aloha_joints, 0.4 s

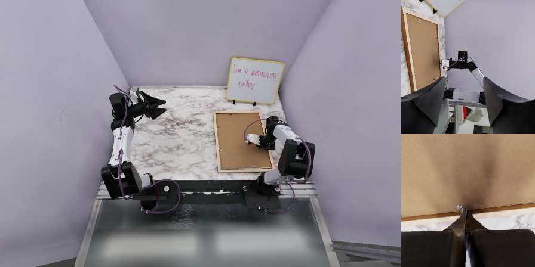R joints -10 86 49 -51 -3 -92, 232 -371 32, 3 5 -100, 99 -14 2, 0. L joints 14 71 58 -1 66 -73, 328 214 326, 61 -78 -12, 2 -13 99, 59. Camera -187 38 959, 49 -1 -87, 0 -100 1
[0.241, 1.247, 1.011, -0.012, 1.145, -1.278, 0.68, -0.167, 1.509, 0.852, -0.893, -0.049, -1.608, 0.00]

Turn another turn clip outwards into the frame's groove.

[0.241, 1.247, 1.011, -0.012, 1.145, -1.278, 0.69, -0.171, 1.525, 0.828, -0.878, -0.054, -1.612, 0.00]
